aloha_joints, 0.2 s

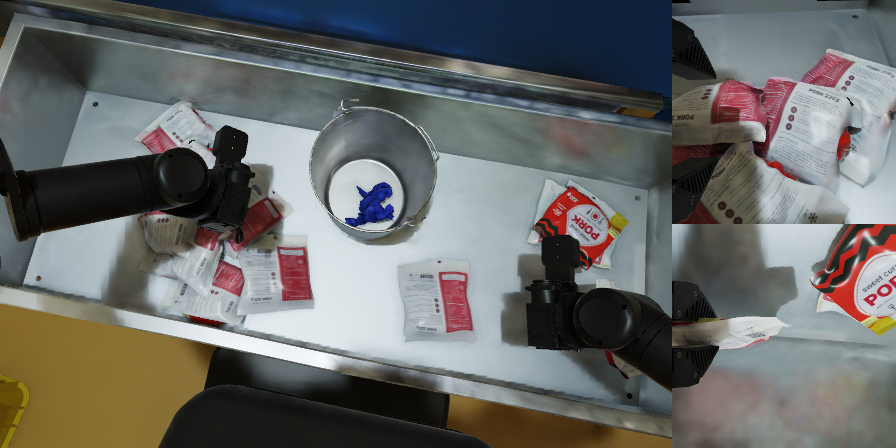R joints -38 -62 84 -100 -108 35 -87, 286 -470 126, 9 -72 -69, 9 -68 72, 18. L joints -57 46 -97 -89 128 29 86, 358 327 88, 0 57 -82, 1 -82 -57, 74. Camera 159 3 991, 24 5 -97, 19 -98 0
[-0.996, 0.802, -1.686, -1.546, 2.229, 0.502, 1.493, 0.69, -0.670, -1.081, 1.469, -1.748, -1.891, 0.618, -1.515, 0.17]

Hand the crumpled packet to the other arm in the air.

[-0.992, 0.796, -1.692, -1.537, 2.228, 0.497, 1.499, 0.69, -0.671, -1.073, 1.473, -1.734, -1.889, 0.620, -1.521, 0.00]
